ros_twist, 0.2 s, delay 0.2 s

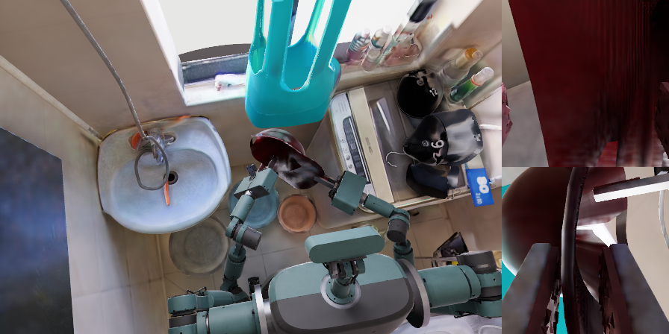R 366 -68 993, 62 78 -9, -62 55 56, 11. L 449 84 971, 75 -56 -36, -4 -58 82, 45. Camera 158 193 2127, 24 -4 -97, -17 -99 0

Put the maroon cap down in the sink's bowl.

right_twist: {linear: {x: 0.003, y: -0.008, z: 0.007}, angular: {x: 0.03, y: -0.01, z: 0.00}}
right_gripper: {position: 0.000}
left_twist: {linear: {x: 0.003, y: 0.007, z: -0.004}, angular: {x: 0.01, y: 0.00, z: 0.02}}
left_gripper: {position: 0.000}
